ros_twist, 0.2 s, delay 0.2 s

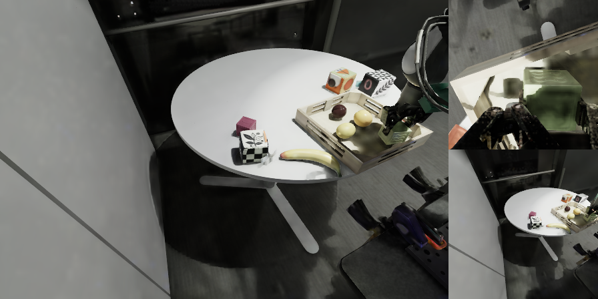R 408 -145 50, 0 0 -100, 37 93 0, 50. Camera 141 525 527, 66 -25 -71, -41 -91 -7

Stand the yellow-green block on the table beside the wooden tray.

twist: {linear: {x: 0.017, y: 0.012, z: 0.094}, angular: {x: 0.00, y: 0.00, z: 0.00}}
gripper: {position: 0.011}
